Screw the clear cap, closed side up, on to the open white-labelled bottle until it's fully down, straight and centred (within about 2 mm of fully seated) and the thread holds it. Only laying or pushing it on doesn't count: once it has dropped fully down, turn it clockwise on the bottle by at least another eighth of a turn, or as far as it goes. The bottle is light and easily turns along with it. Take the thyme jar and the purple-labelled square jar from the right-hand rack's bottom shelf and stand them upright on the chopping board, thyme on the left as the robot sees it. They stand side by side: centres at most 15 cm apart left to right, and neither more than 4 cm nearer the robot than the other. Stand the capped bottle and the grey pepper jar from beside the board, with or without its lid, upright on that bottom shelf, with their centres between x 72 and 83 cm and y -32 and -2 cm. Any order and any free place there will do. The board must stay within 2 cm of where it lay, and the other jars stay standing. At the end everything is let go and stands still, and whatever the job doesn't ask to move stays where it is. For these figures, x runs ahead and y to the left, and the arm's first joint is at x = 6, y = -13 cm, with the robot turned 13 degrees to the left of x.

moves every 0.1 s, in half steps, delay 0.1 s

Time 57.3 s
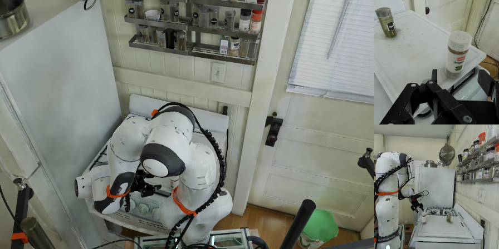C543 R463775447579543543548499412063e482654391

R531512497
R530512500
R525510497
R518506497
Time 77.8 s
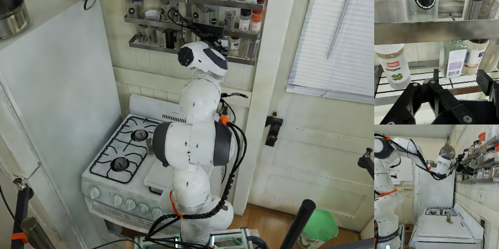C543 R531671554542534584590498455059e498651387

R515494552506502500500
R514494548506502500500
R510496545506502500500
R512496543507502502500
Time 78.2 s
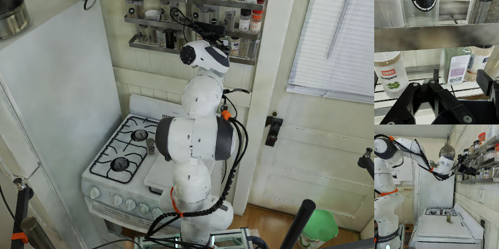C543 R532671558543533584589498455059e499651391

R511496541507502502500
R511496541505502502500
R511496541
R509494535
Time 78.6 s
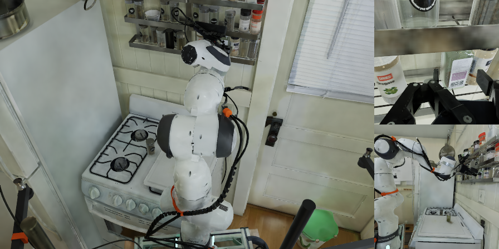C543 R533672561543533584589499455059e500651394

R507494531
R505492526
R505492524
R502492523
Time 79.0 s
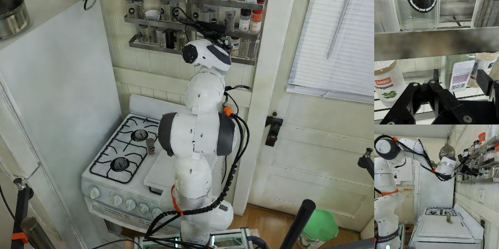C543 R534672562543533584589499455059e501651395

R504492522
R503494520
R502498516
R502498510
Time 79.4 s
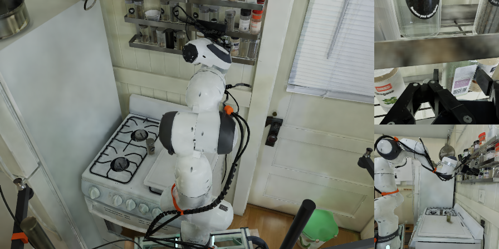C543 R534671564543532585589500455059e501652397

hold
hold
R500500496
R500500494
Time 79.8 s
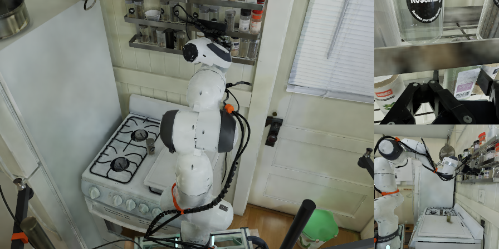C543 R534671565543531585589500455059e502652398

R500500494
R500500494
R500500494
R500500494
R500500494
R500500494
R500502494499500498460
R500502494499500498460
R500502496499500498460
R500504496500500500460
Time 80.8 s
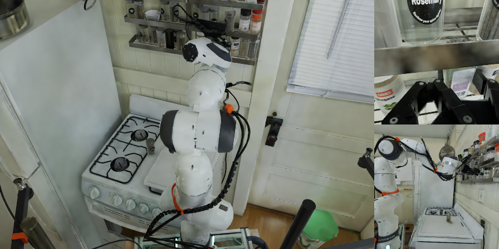C543 R534671565543531585589500455044e502652398

R500504496500500500460
R500504496500500500460
R500504496500500500460
R501504497
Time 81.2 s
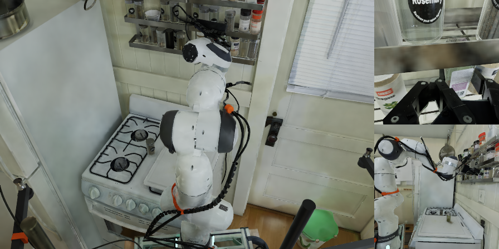C543 R534671565543531585589500455043e502652398

R501504497
R500504500
R500504500
R494500500496502501490
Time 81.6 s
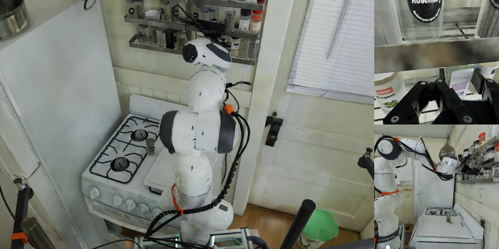C543 R534671564543531585589500455043e501652397

R487494500493502505490
R476494498493506505490
R463492497494506502490
R461492498503506497490
R464492496514508497490
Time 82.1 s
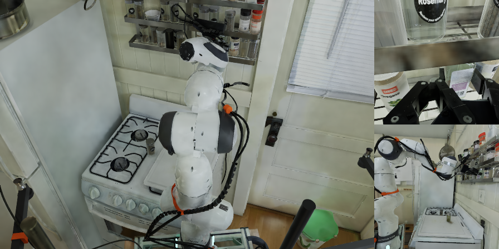C543 R531671564545532583588500452043e501652397

R479492495523508494490
R492490495530508493490
R498492494531508493490
R500492494532508494490
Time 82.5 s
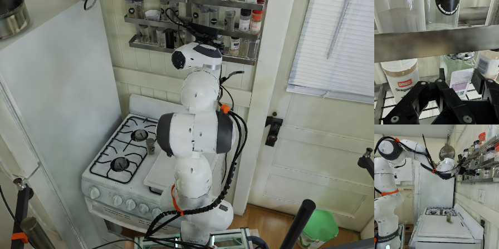C543 R528671563549519585587503450043e499651396

R498492494534506494490
R497492493534506494490
R497494493536504493490
R495494491535502491490
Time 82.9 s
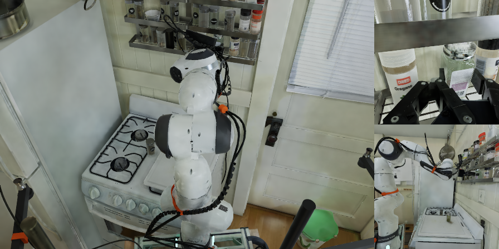C543 R528671562551502586586507449043e498651395

R494494489535502491490
R494492489535502491490
R491492488536502493490
R489492487536500493490
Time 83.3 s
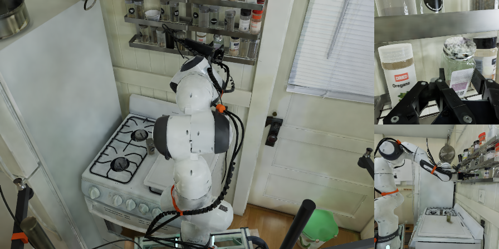C543 R528671561551485585586511450043e497651395

R486492486537500490490
R486492484537500490490
R483486478531500493490
R483478477524500495490
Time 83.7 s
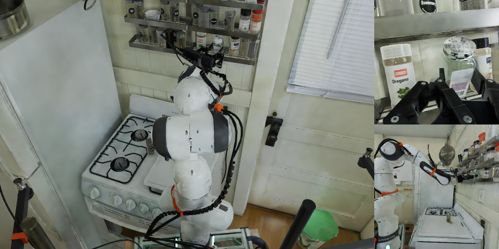C543 R528672558550469581586515452043e496651394

R481470473516500496490
R480460465512500498490
R479450455507500497490
R477442444506500498490
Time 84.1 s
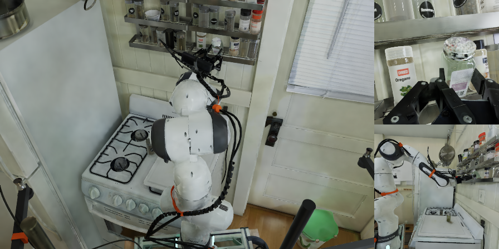C543 R526671554550465579587517453043e495651391

R474444437498500501490
R476452434493500505490
R480460441489502506490
R487468447487504505490
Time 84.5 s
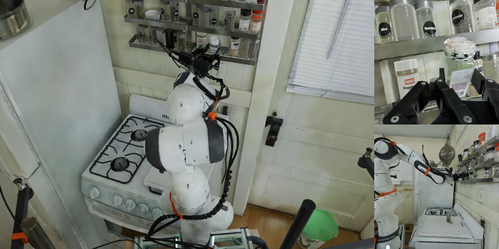C543 R523666546549467581587517454043e492652382

R490474455486504503490
R490478463486504503490
R491480469486504503490
R491480476488504502490
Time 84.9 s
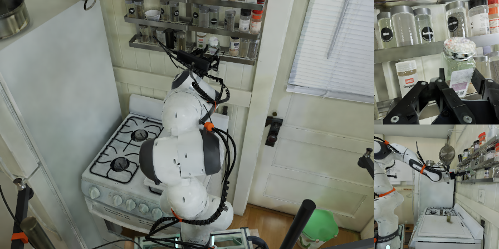C543 R522665541550474583587515453043e490653375

R490478478490502502490
R490478480490502502490
R490478480491502503490
R490478485493502503490
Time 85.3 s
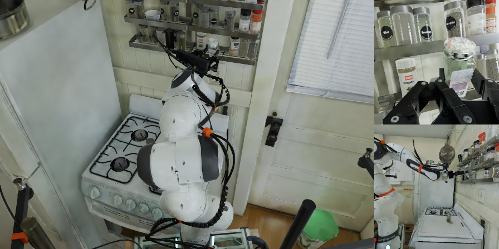C543 R521665538550478584587514452043e489654371

R492478490494502502490
R494480496
R496480500
R494480502
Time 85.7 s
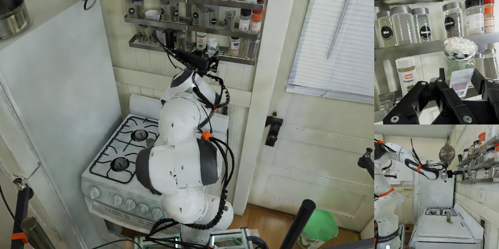C543 R521664536550480584586514452043e489654369

R494480502
R494480502
R495482504
R498486505
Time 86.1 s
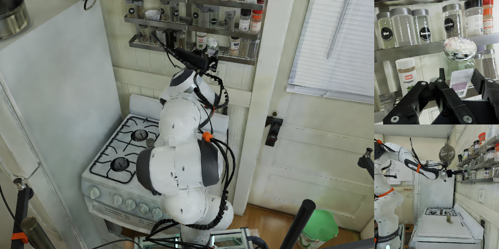C543 R520663536551480584586514451043e489654368

R498494507
R500500506
R500502506
R500504506
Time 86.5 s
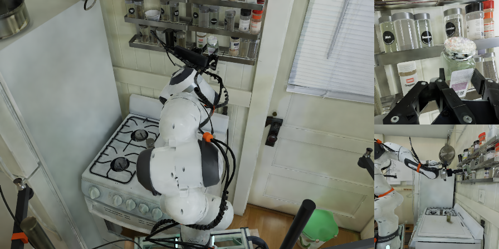C543 R520662536551480584586514451043e489654368

R500504506
R500504506
R501502504
hold
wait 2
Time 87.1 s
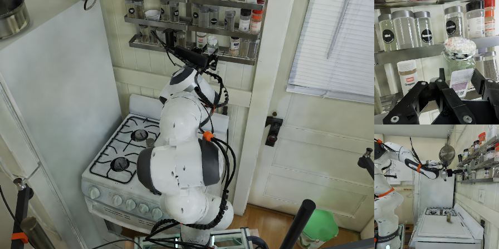C543 R520662536551481584586514451043e489654369

hold
R500530494496500500490
R500560487492500501490
R499588481488500502490
R499578479490500502490
R497580474491500503490
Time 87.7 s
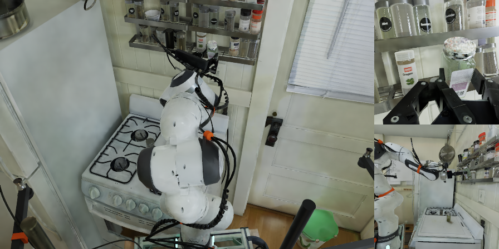C543 R520671536551486585586512450043e490654369

R495584470491500503490
R496594465491500503490
R496576467493500505490
R496576465494500507490
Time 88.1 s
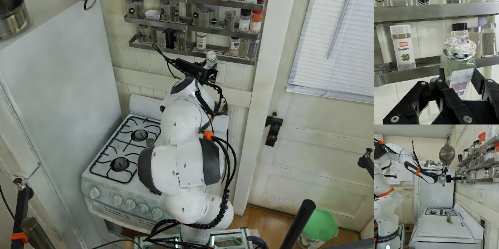C543 R520683534551492586586509450043e490654369

R495580463494500507490
R496590461494498507490
R495572463496500506490
R495574463496498506490
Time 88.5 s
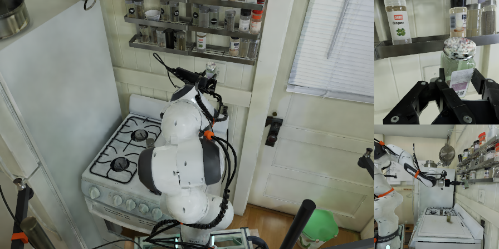C543 R520695532551498586586507449043e490654369

R495576463495498504490
R495588463493498505490
R494570468
R495574470497498503490
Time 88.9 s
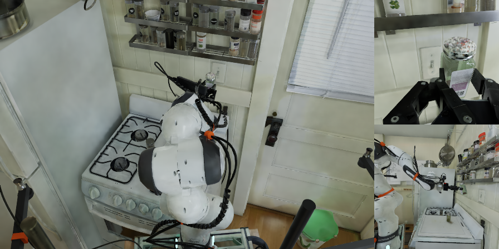C543 R520706529551505586586506449043e490654369

R493578470495498504490
R493590470495498504490
R495570474
R495572476497498503490
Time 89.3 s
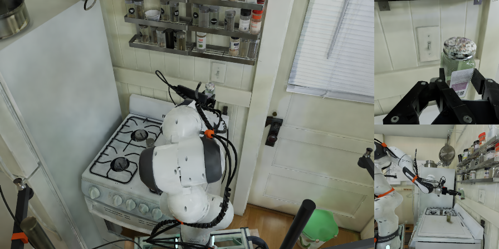C543 R519719526550511586586505449043e491654371

R495574476496498501490
R497584474496498501490
R495568476
R495570476498498501490
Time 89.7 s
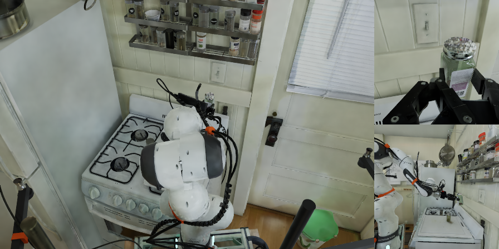C543 R519730523550518585586504449043e491653374

R495574476498496501490
R495584474496496501490
R496566478
R496570478499498503490
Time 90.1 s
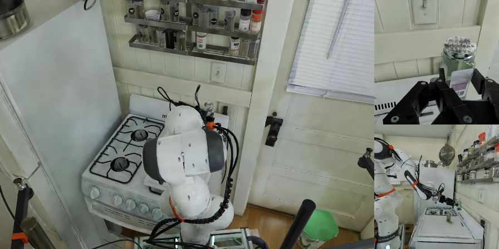C543 R519742520549523584586502449043e492652378

R494574479499496503490
R495584474497496503490
R494568479
R494570479498496501490
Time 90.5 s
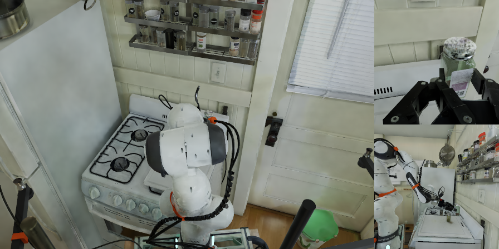C543 R519754518548529583586501449043e494652384

R492574479498496501490
R494582477497496503490
R492586479497496503490
R494582483
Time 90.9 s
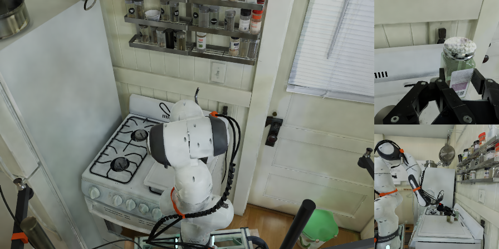C543 R519766515548534581586499450043e496652392

R493572486501496502490
R492550490
R491540493505496502490
R490530497509496501490
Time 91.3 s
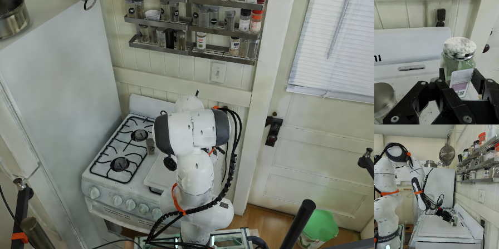C543 R519776513548537580586497449043e497652401

R489526500510496503490
R489524500510496503490
R490516502510496503490
R490512502510496503490
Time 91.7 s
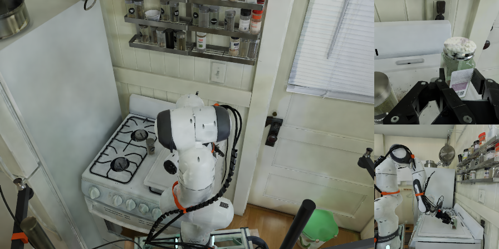C543 R519781513548536579586497449043e498653406

R489510504510494503490
R489510504509494501490
R489512504509494501490
R489508504510496503490
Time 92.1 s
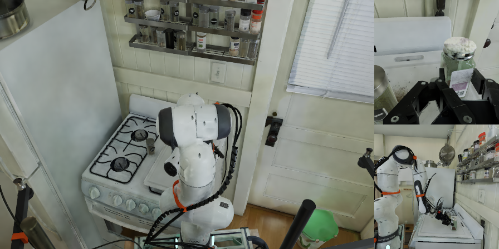C543 R519783513549536580586497449043e499654409

R486506503508496504490
R487504500506496504490
R487504499506494504490
R486504497506494504490
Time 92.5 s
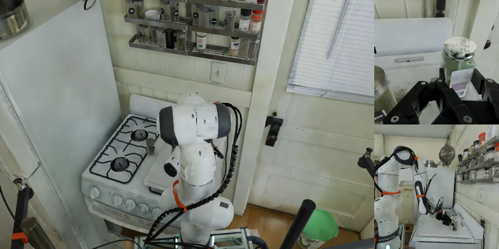C543 R519783514549535580586497449043e499654410

R486504497506496504490
R490504495505496502490
R492504495
R497504493
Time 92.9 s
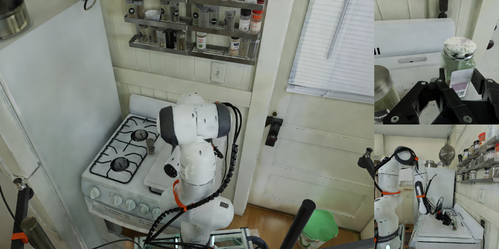C543 R518783514547533582587499451043e499654411

R499504492
R499504492
R500504494
R500504494
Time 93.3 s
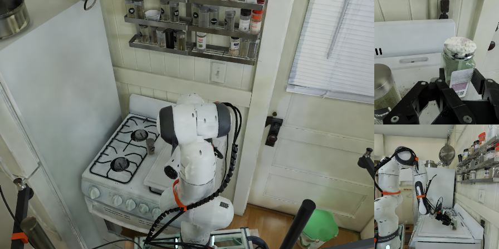C543 R518783514546533582587500451043e499654411

R500504494
R500504494
R500504494
R500504494
R500504496
R500504496
R500504496
R500504496499500503519
R500504496499500503519
R500504496498500501519
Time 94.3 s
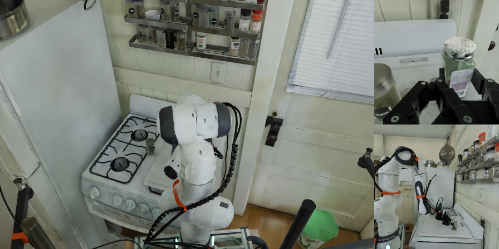C543 R517784513546534582587500451049e499654411

R503496503500500500512
R503486514
R504482516
R504484516
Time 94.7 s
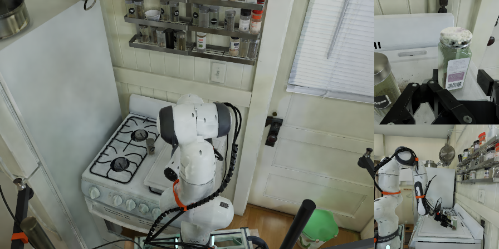C543 R517785511546535582587500451061e499654411

R503484514
R503488509
R505492502
R504496500
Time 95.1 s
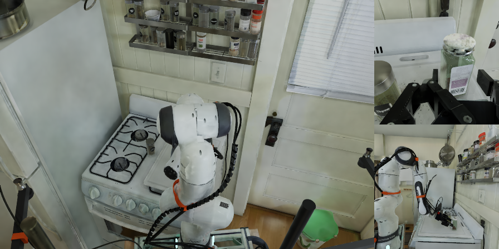C543 R517784513546533582587501451061e499654411

R504500499
hold
R490492478
R478484459
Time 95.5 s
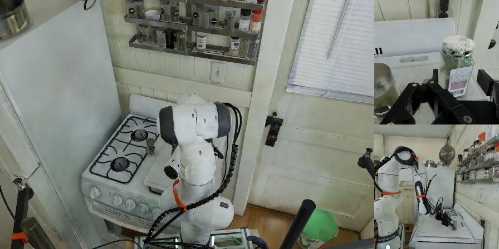C543 R517783513546534582587501451061e499654409

R456478444499502498500
R433474435
R437476445
R428482456500506496500
